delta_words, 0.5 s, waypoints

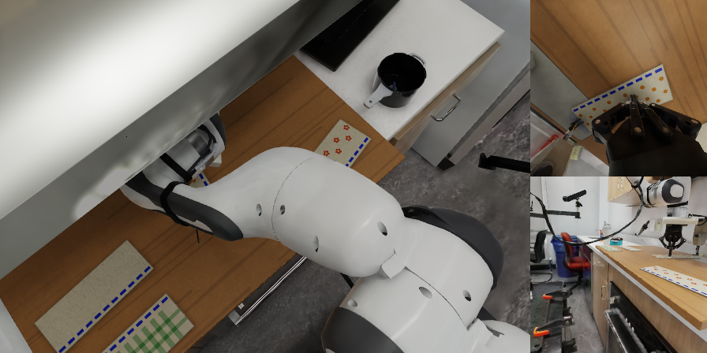R -186 846 359, -2 100 0, 8 1 -100, 0. Camera 907, 0 93 38, 100 0 0

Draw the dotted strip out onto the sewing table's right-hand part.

R right 79 down 21 near 9 tipnear 1 cw 27 tipright 2 close 1
